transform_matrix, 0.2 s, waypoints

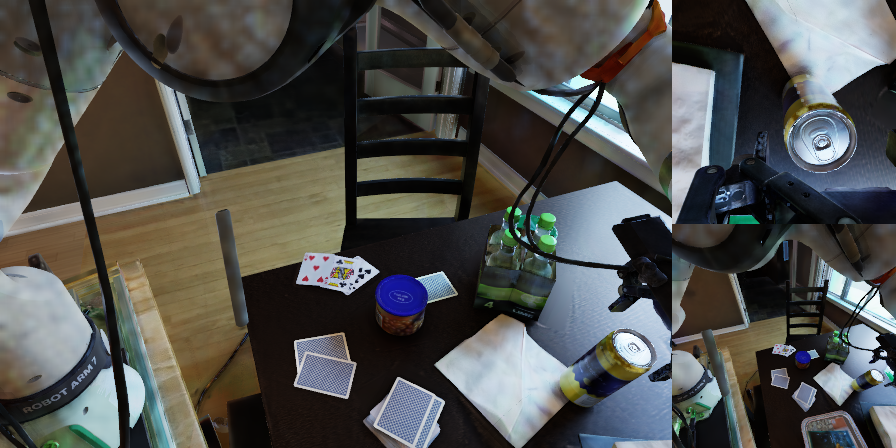R 617 -329 155, -4 19 -98, 45 88 15, 87. Camera 149 -400 623, 38 66 -65, 85 -53 -3
matrix: -0.894 0.445 -0.041 0.617 0.431 0.883 0.187 -0.329 0.119 0.149 -0.982 0.155; gripper: 0.087

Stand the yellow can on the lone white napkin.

matrix: -0.894 0.448 -0.022 0.620 0.437 0.881 0.181 -0.329 0.100 0.152 -0.983 0.132; gripper: 0.088
